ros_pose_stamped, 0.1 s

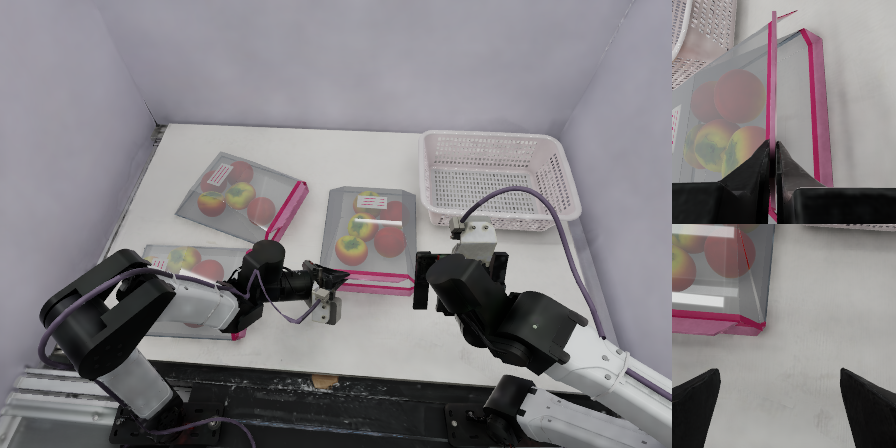R 201 -205 182, 82 -1 -57, 0 -100 0, 88. L 262 -22 87, 20 -93 -29, -71 7 -70, 3. Camera -129 -27 838, 57 3 -82, 1 -100 -3
right_pose: {position: {x: 0.2014, y: -0.2052, z: 0.1818}, orientation: {x: 0.887, y: -0.001, z: 0.461, w: 0.003}}
right_gripper: {position: 0.0882}
left_pose: {position: {x: 0.2622, y: -0.0221, z: 0.0870}, orientation: {x: 0.372, y: -0.713, z: 0.573, w: 0.158}}
left_gripper: {position: 0.0033}

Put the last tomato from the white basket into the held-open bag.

right_pose: {position: {x: 0.2016, y: -0.2050, z: 0.1820}, orientation: {x: 0.887, y: -0.001, z: 0.462, w: 0.002}}
right_gripper: {position: 0.0888}
left_pose: {position: {x: 0.2781, y: -0.0140, z: 0.0850}, orientation: {x: 0.395, y: -0.704, z: 0.579, w: 0.115}}
left_gripper: {position: 0.0000}
